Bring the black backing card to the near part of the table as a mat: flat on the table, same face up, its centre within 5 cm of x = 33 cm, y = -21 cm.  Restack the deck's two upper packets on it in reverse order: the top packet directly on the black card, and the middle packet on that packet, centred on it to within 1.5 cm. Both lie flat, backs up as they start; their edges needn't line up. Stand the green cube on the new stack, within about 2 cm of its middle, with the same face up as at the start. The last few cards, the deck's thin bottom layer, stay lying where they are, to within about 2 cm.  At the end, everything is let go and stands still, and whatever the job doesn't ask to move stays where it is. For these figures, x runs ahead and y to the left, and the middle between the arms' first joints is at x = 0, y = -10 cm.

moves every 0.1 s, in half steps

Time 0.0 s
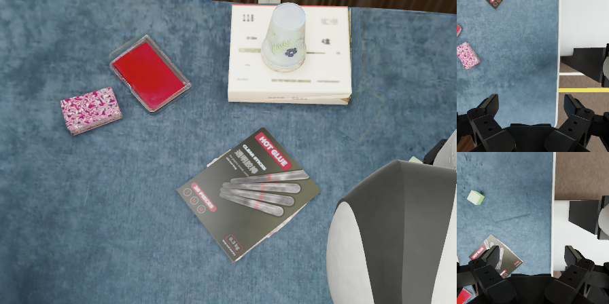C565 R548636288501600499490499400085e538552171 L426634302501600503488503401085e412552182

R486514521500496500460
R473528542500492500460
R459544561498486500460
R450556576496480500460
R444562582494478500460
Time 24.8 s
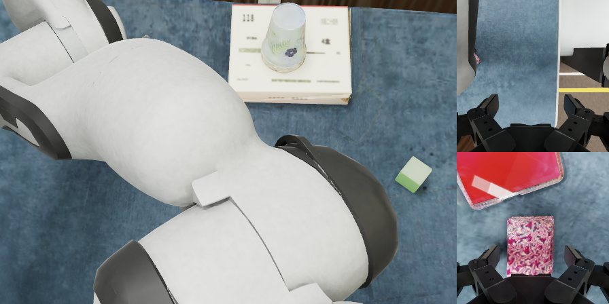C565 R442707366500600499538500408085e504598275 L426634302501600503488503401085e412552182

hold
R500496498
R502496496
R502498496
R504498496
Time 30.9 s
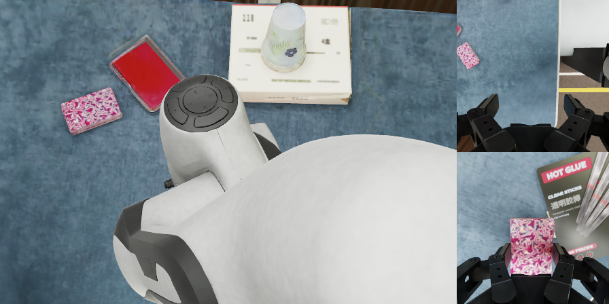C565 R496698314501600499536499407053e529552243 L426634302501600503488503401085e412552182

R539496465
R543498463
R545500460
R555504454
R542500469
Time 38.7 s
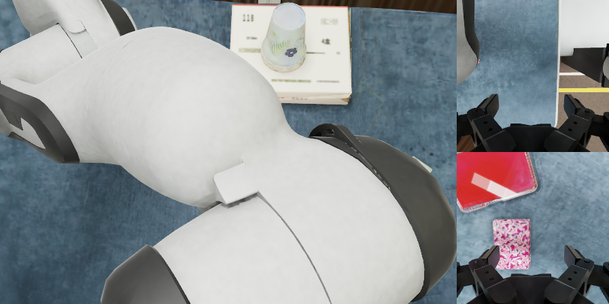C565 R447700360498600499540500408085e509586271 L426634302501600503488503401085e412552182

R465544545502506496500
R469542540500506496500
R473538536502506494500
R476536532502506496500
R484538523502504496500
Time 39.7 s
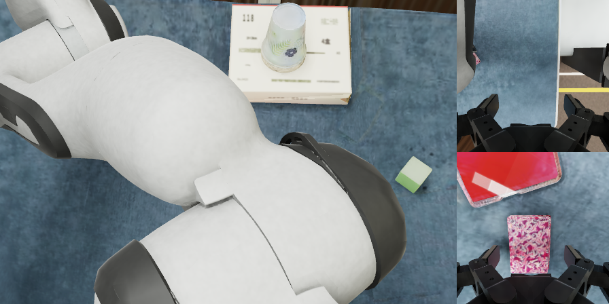C565 R443706365498600499540500408085e505596274 L426634302501600503488503401085e412552182

R495526510502506496500
R495522510502506496500
R495522510502506496500
R497524508502506496500
R496522506
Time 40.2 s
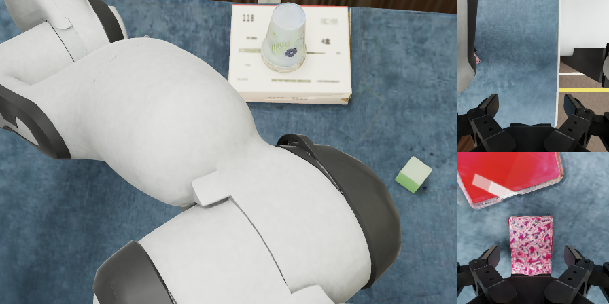C565 R442707366499600499538500408085e505597275 L426634302501600503488503401085e412552182

R496516504
R498508504
hold
R502496502
R502494500
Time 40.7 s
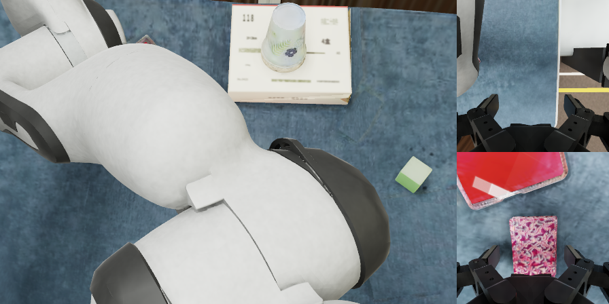C565 R442709366500600500537500407085e504600275 L426634302501600503488503401085e412552182

R502496498
R502498496
R502498496
R502498496
R502498496
R502498496
R502498496
R502498496
R502498496
R502498496
R502498496
R502498496
R502498496
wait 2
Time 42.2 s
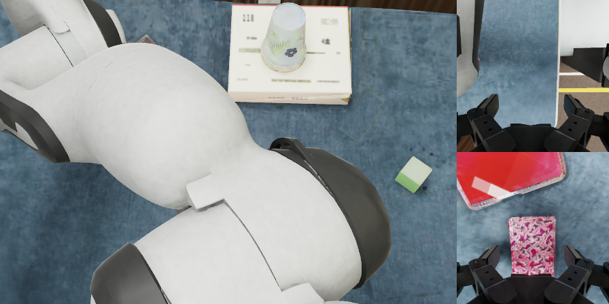C565 R442709366500600500537500407085e504599275 L426634302501600503488503401085e412552182

hold
R500500502500500500460
R498500502500500500460
R498502502500500500460
R498502502500500500460
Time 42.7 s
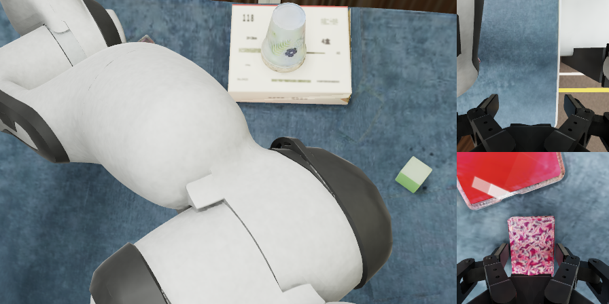C565 R442709366500600500537500407058e504599275 L426634302501600503488503401085e412552182

R498502502500500500460
R498502502500500500460
R500502502500500500460
R500502502500500500460
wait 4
R500478502
R500454500
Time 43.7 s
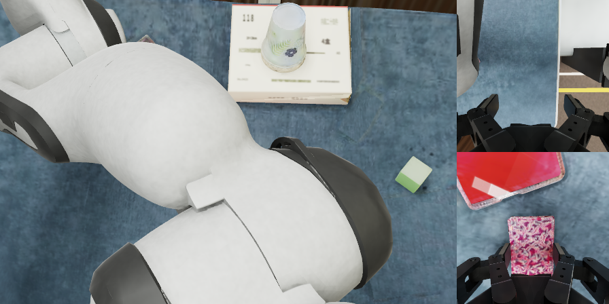C565 R442708366500600500537500407054e504598274 L426634302501600503488503401085e412552182

R526426476
R552402450
R573412428
R584428413
R585448407
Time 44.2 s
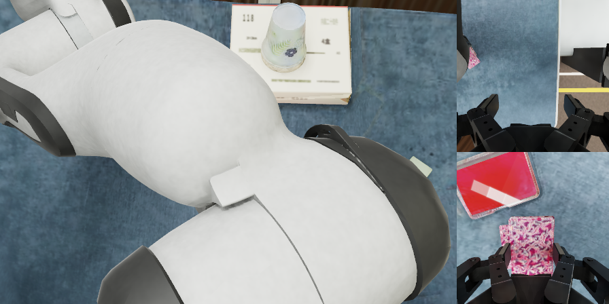C565 R450696360502600499537499407054e509584270 L426634302501600503488503401085e412552182

R564468423
R562478423
R562482423502496506490
R570482420502496506490
R557482435502498506490
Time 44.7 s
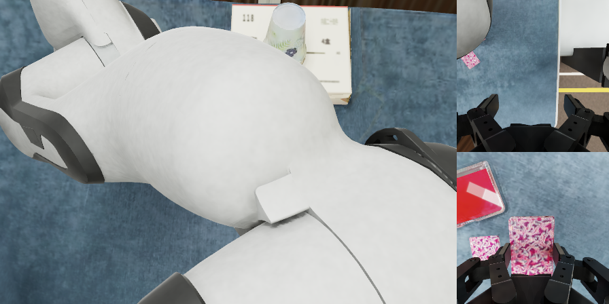C565 R461694350502600498537498407054e515572263 L426634302501600503488503401085e412552182

R559482433502498506490
R561482431502498506490
R566486425503498508490
R553486438503500508490
R557488435503500508490
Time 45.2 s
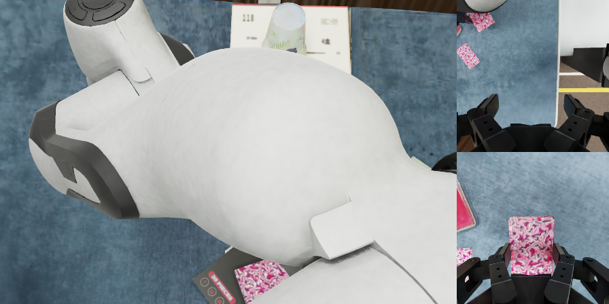C565 R473693338503600498538497407054e521563256 L426634302501600503488503401085e412552182

R559488431503500508490
R565490425503500508490
R552490440503500508490
R553490438505502508490
R555492436505502508490
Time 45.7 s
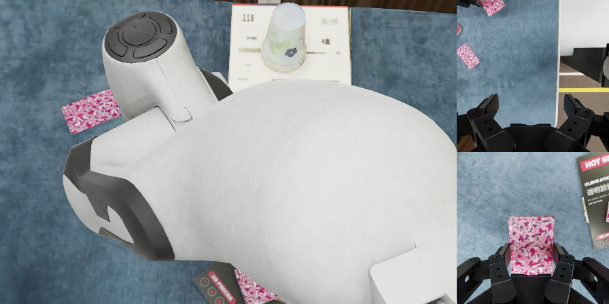C565 R483693328503600498538497408054e525557249 L426634302501600503488503401085e412552182

R563496429505502508490
R552494442505500508490
R556496442505500508490
R558498439505502508490
R565500433505502508490
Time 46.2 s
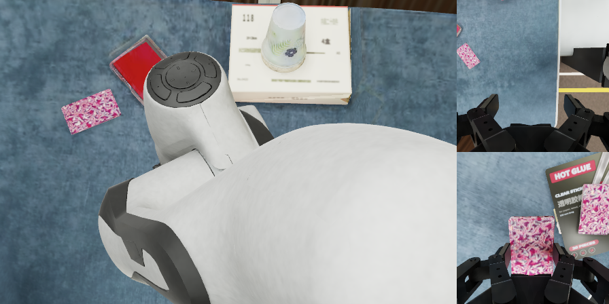C565 R493695318503600498538497408054e528553243 L426634302501600503488503401085e412552182

R554498446505502508490
R556500446505502508490
R558502445504502506490
R566508439506502506490
R555504452506502506490
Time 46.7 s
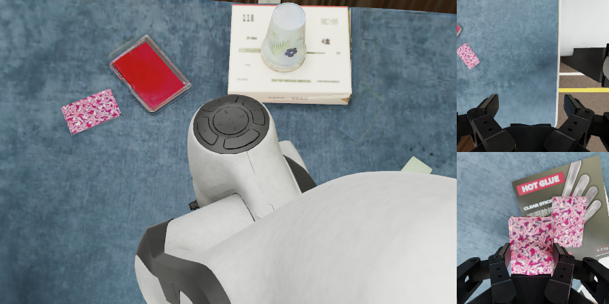C565 R504697306502600497538496408054e532550237 L426634302501600503488503401085e412552182

R554510450506502506490
R553510454506502506490
R551514456506502506490
R547512462506502506490
R534506475506502506490
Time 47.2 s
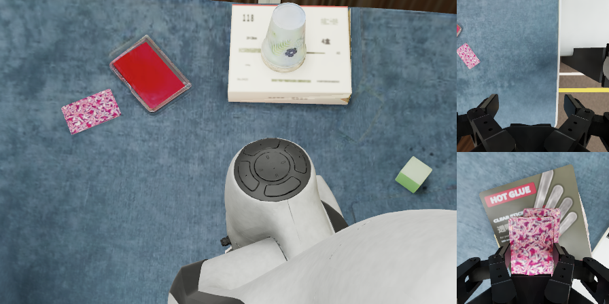C565 R512701298502600497538497408054e534548234 L426634302501600503488503401085e412552182

R527508486506502506490
R519510493506502504490
R518512495506502504490
R516514495506502504490
R516518497504502504490
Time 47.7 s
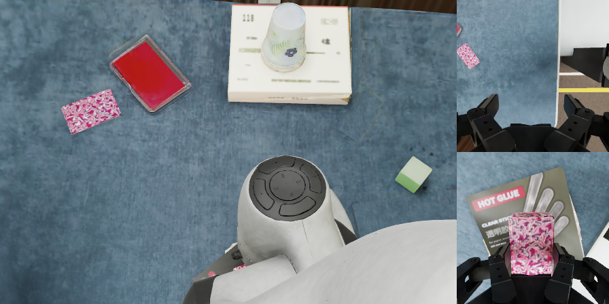C565 R515703295501600498538497408054e534548234 L426634302500600503488503401085e412552182

R516518499
R510522505
R507522510
R505518512
R505514512
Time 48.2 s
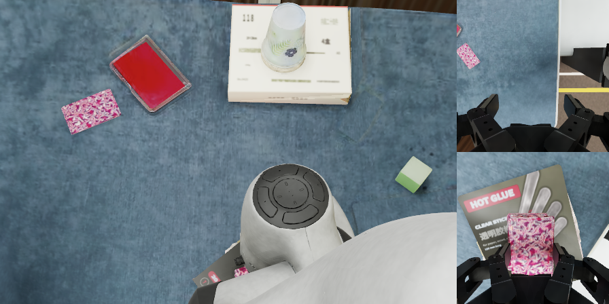C565 R515706294501600497538497407054e534549237 L426634302500600503488503401085e412552182

R505510514
R507508514
R507506516
R505506512
R503504508
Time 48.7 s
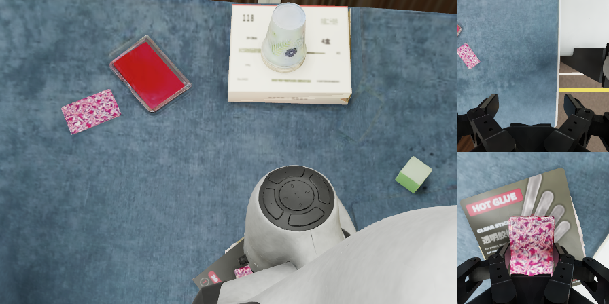C565 R516706295500600499538499407054e534550238 L426634302501600503488503401085e412552182

R500504504
hold
hold
hold
hold
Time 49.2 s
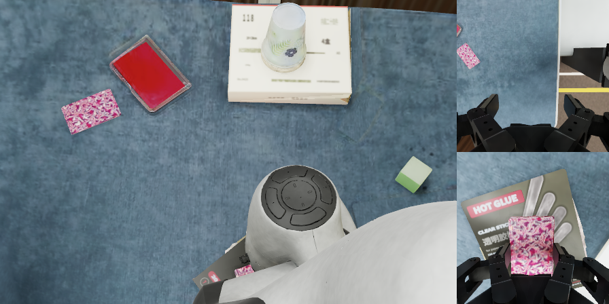C565 R516707296500600499537500407054e534550239 L426634302501600503488503401085e412552182

hold
hold
hold
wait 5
R498500498500500500518
R498500498500500500518
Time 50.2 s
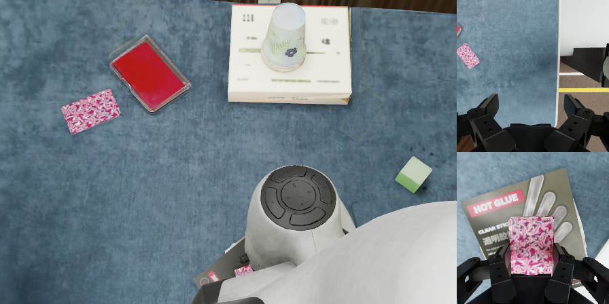C565 R516707296500600499538500407057e534550239 L426634302501600503488503401085e412552182

R500500498500500500518
R500498500500500500511
hold
hold
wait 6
R519480511500496500500
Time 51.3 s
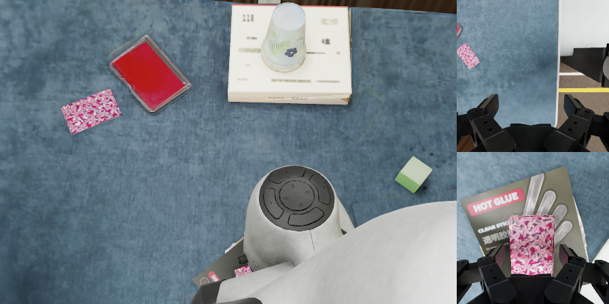C565 R516707296500600499538500407072e534550238 L426634302500600503488503401085e412552182

R534460524500492500500
R557454538500488500500
R574454545500484498500
R582460548498480498500
R565472533496484498500
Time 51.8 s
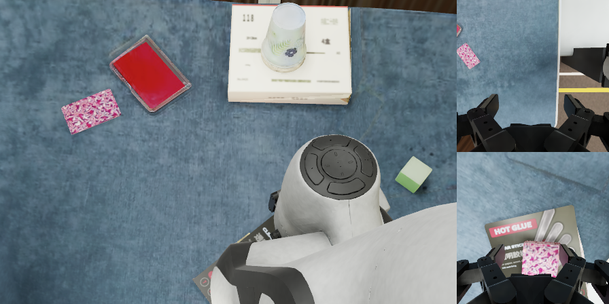C565 R526701304499600502545502411072e537549236 L426634302500600503488503401085e412552182

R565478533496482498500
R565482535494480498500
R573484541494478498500
R561488534494484500500
R563492537494484500500
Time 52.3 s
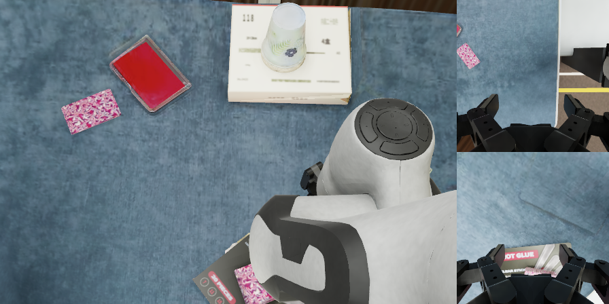C565 R538697312500600502555502416072e541549236 L426634302500600503488503401085e412552182

R565498541494482500500
R572500547494480498500
R559504538494484500500
R563506541494482500500
R565508543492480501500
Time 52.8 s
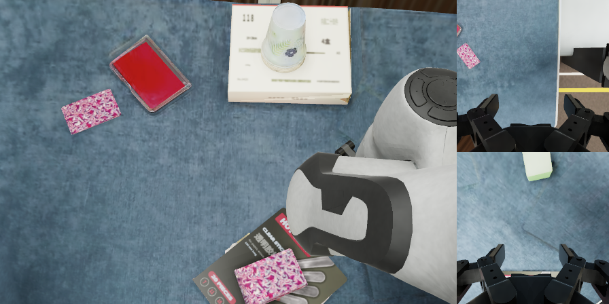C565 R550696320500600503563502423072e544550240 L426634302500600503488503401085e412552182

R574506549492480501500
R561506539494484500500
R561508541494484500500
R557510540494484500500
R555510538494484500500
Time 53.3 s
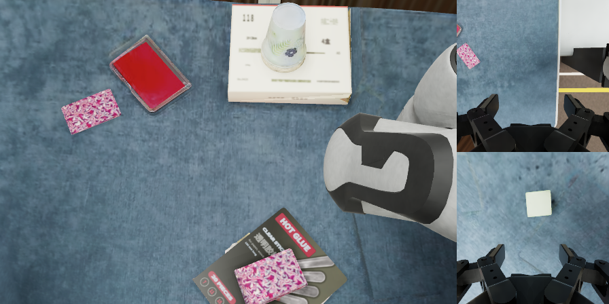C565 R561696328500600503571502430072e547553245 L426634302501600503488503401085e412552182

R551510534494486500500
R540510525492488501500
R532512520492492501500
R525512516494494500500
R523512514494494500500
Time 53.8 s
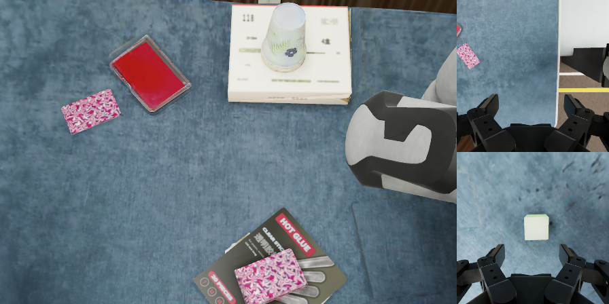C565 R568697333500600502575501434072e550556249 L426634302501600503488503401085e412552182

R521512510494494500500
R521510510494496500500
R521510508494496500500
R521510508494496500500
R518508505494496500500
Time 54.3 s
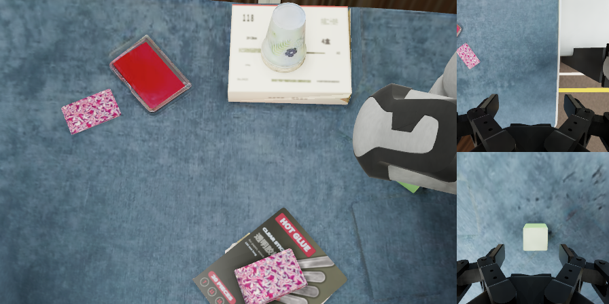C565 R571699336500600502576501435072e551557252 L426634302501600503488503401085e412552182

R514506503494498500500
R510504499494498500500
R508502497494498500500
R506502496494498500500
R506502496494498500500
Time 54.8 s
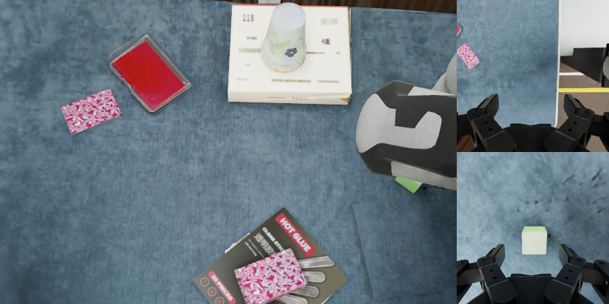C565 R572699336500600501577501436072e552558252 L426634302501600503488503401085e412552182

R506502498
R506502498
hold
hold
hold
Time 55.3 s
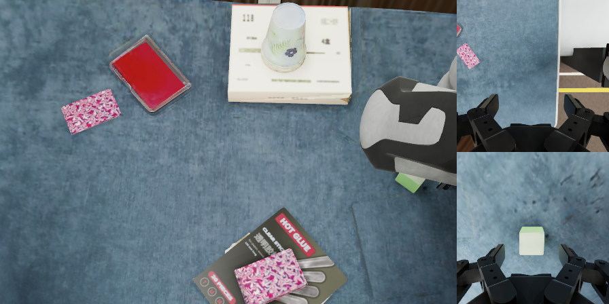C565 R573700336500600500577500436072e552558253 L426634302500600503488503401085e412552182

hold
R500510502
R502520504
R502526506500502500500
R505528508
R505524508
R503520508
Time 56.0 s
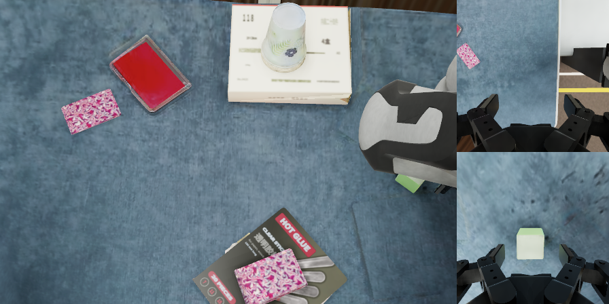C565 R573703335499600498577499436072e553560255 L426634302500600503488503401085e412552182

R503520510
R501520510
R501520510506502498500
R501516510506502498500
R501510510506502498500
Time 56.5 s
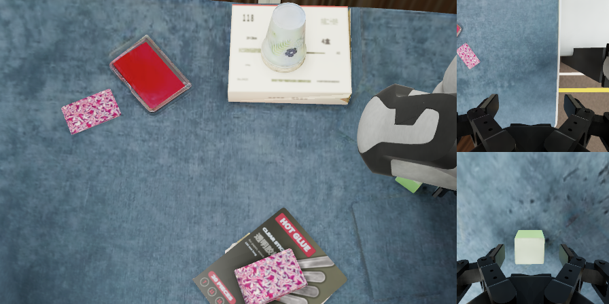C565 R573706335499600497577499436072e554562257 L426634302500600503488503401085e412552182

R501504512506502498500
R503502512508502497500
R501502510508502497500
R501502510506502498500
R500502504
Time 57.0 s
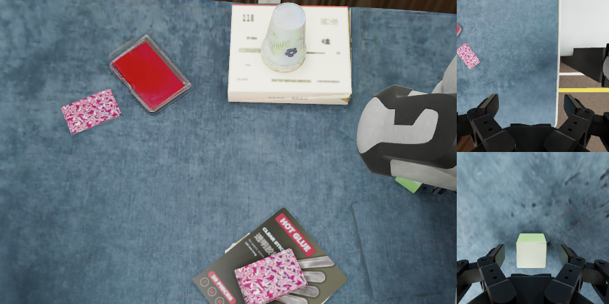C565 R573707336499600499577500436072e554562258 L426634302500600503488503401085e412552182

hold
hold
hold
R498500496
R498500496
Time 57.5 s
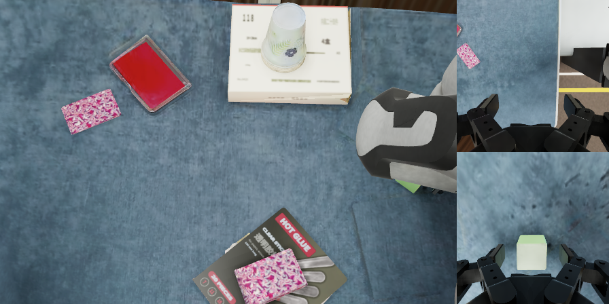C565 R573707337500600499576500435072e554562258 L426634302500600503488503401085e412552182

hold
hold
hold
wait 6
R500498500500500500460
R500498500500500500460
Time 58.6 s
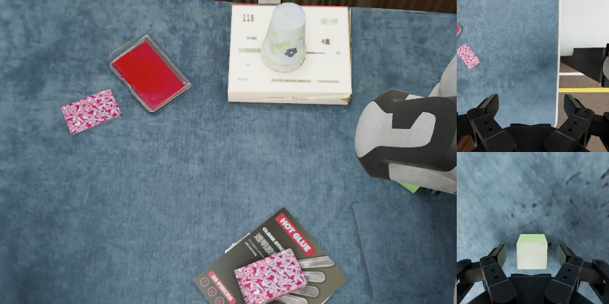C565 R573707337500600499576500435063e554562258 L426634302500600503488503401085e412552182

R500498500500500500460
R500498500500500500460
R500498500500500500460
R500498500500500500460
R500498498500500500468
